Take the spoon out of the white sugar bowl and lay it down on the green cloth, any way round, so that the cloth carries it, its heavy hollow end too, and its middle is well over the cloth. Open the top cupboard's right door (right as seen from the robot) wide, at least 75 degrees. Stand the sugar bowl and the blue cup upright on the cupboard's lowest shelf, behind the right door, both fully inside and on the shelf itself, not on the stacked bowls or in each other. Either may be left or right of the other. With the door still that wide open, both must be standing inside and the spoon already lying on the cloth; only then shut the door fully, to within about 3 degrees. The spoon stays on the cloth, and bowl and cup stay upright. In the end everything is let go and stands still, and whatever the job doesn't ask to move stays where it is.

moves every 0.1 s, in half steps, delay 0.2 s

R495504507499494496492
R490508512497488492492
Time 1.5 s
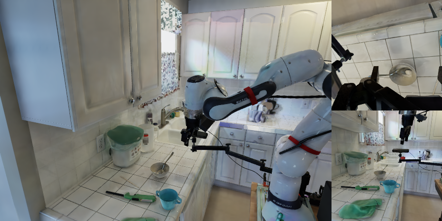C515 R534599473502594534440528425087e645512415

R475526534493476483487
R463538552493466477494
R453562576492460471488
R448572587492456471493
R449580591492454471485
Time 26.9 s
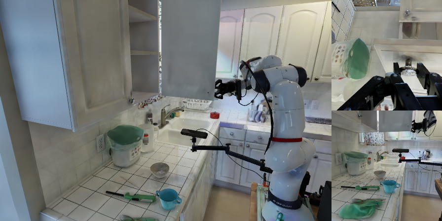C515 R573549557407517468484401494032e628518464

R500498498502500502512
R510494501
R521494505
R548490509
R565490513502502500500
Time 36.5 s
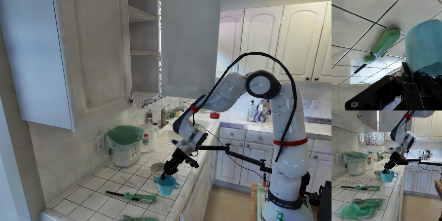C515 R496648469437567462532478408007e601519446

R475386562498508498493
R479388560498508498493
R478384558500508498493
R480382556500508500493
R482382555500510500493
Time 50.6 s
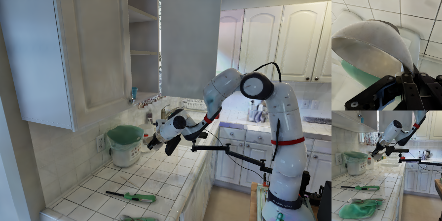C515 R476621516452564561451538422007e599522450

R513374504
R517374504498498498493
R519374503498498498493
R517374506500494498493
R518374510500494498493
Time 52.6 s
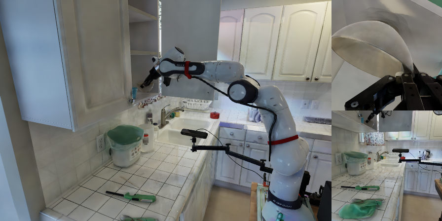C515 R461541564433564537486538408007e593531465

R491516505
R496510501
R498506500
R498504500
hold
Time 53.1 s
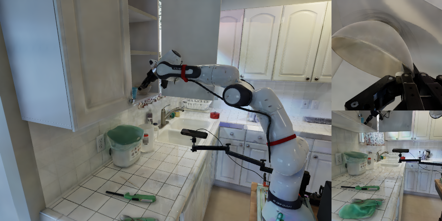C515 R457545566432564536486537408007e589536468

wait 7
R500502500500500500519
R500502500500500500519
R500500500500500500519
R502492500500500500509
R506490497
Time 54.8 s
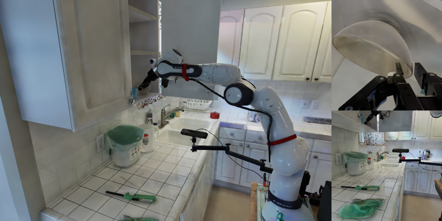C515 R459542565432564536486537408026e591533467

R565482462
R576486456
R575492459500498500505
R567494462500498500505
R541500478
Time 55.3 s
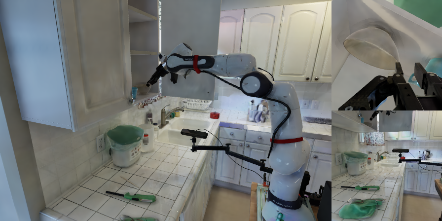C515 R475536556433565536487537408026e604521456

R526502486
R509500495
R506498499
hold
hold
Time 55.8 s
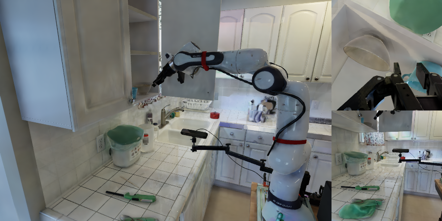C515 R483535551432565536487537408031e612516449

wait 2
R510500497
R517500491
R547498475498500500494
R571496459494498501494
R604494440490496499493
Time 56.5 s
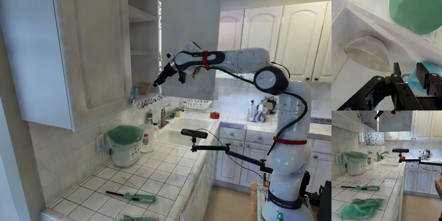C515 R485535550432565535487537408030e615515446

R617494432488494498500
R621496431486494498494
R618496436486492498500
R619494442484492498494
R623492445482494501500
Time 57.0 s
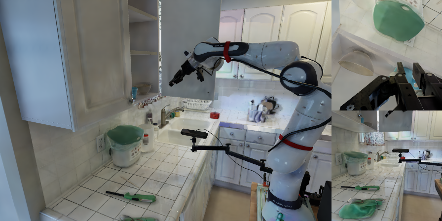C515 R512534535432568526491528404019e631511428

R626492451482496501495
R627494457482496501500
R630496475480496501495
R632496489478498501500
R633496509476500502494
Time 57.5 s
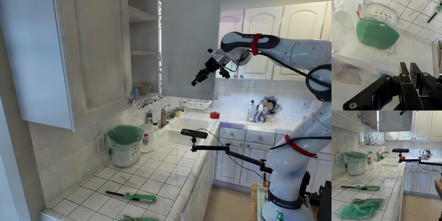C515 R544531522431572512496512401012e646513414

R628494519476500504500
R624496546475500506493
R617500564473502508500
R594502587469500511495
R577504598466498515500
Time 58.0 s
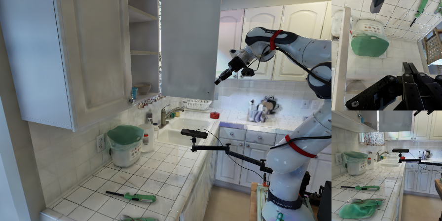C515 R578531527428570497494490401003e650514417

R542506603466494519500
R519508598469490521500
R485508589469488523500
R473510589469488525500
R449510566473488522500
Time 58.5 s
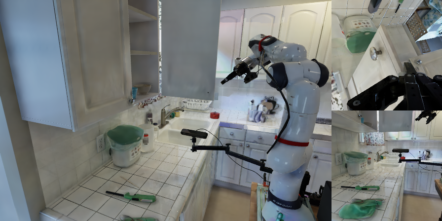C515 R591533551419553476502461408000e636514451

R433504540478490517500
R443494509489494508500
R469494496
R495496497
R497498496
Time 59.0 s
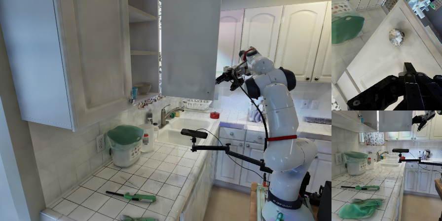C515 R578536562414534461517446417000e626525476

R496504501
R498504500
hold
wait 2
R495500495
R492500489500498500500
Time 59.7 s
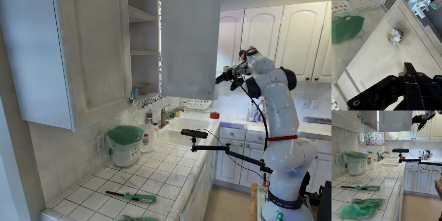C515 R578535562414534461516446417000e626525475

R488500473
R486502462500504500500
R477500443500508500500
R469498430500510502500
R455502418500512502500
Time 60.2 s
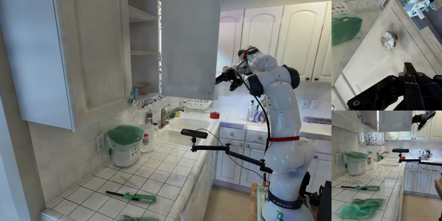C515 R575536557414534462515446417000e627521467

R446504409500514500500
R436502406500516500500
R432500407500514500500
R425506418500514500500
R420508423500514500500
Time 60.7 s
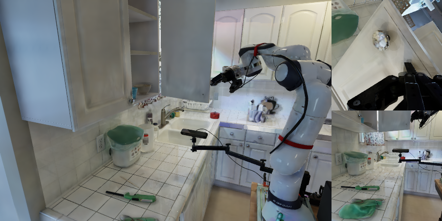C515 R562534535410534472506446416000e641511438

R415504430500516500500
R413502432498516500500
R408500441500516500500
R403502446500516500500
R398502454500516500500
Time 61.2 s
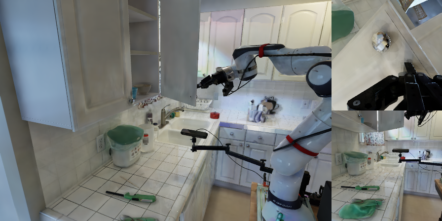C515 R541535517408534483495446416000e652513419

R397502459500514502500
R396500469498514502500
R393500475498516500500
R388500484500516500500
R385498489500514500500
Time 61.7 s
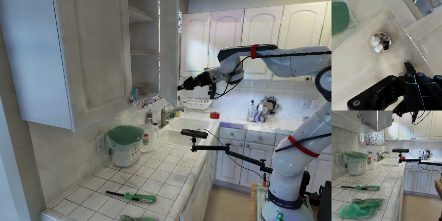C515 R515535506406534495485446417000e650513416

R389500500500514500500
R392498508500514500500
R394498510498514502500
R403498512498512502500
R422498518500510500500
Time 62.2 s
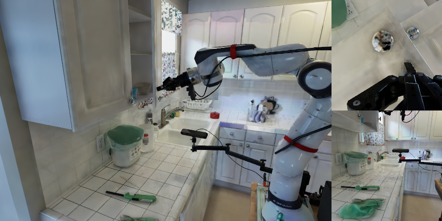C515 R488536504406534508474446420000e636511424

R430496517500510500500
R440498517500508500500
R446500516500508500500
R460500516
R468500513500504500500
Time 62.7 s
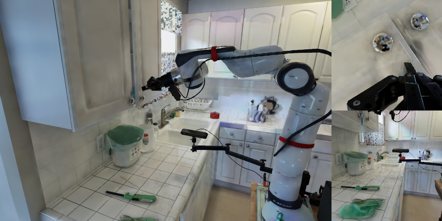C515 R469536507407534515467446422000e621511432

R481500507
R487500506
R492500501
R496500503
hold
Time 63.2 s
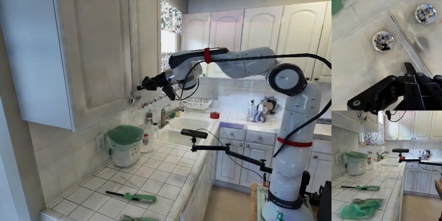C515 R463535509408534518466446423000e616513436

hold
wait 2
R512496498498502500514
R526490496500502500512
R563478487500500500540
R590470481500500500537
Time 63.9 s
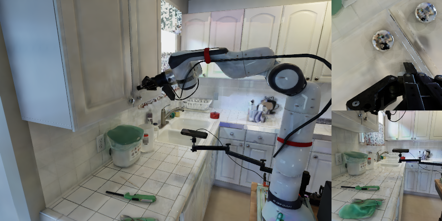C515 R464535510408534518465446423007e617512435

R596470480498498500540
R582474480498498500540
R551488488500500498540
R533492493500500498540
R513500494500500498540
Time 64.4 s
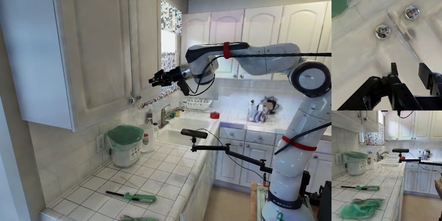C515 R483527506407533518465446423043e632510425

R506502499500500500531
R502502500500500500522
R502500500500500500514
R502500500500498500505
hold
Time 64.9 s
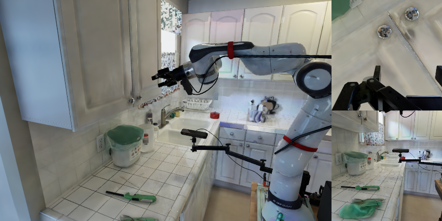C515 R486527505408534519465446424085e635511423

hold
hold
hold
hold
hold
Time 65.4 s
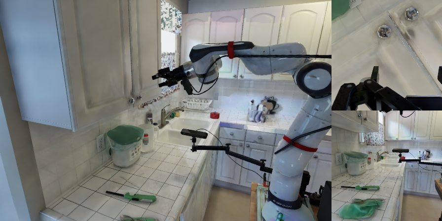C515 R486527505408534518465446423087e635511423

hold
hold
hold
hold
hold
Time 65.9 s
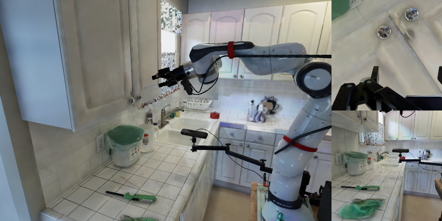C515 R486527505408534518465446423087e635511423

hold
hold
hold
hold
hold
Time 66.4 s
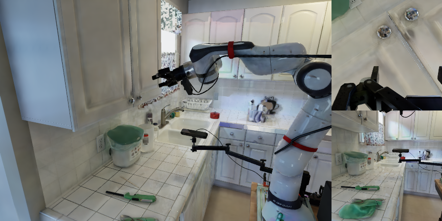C515 R486527505408534518465446423087e635511423

done
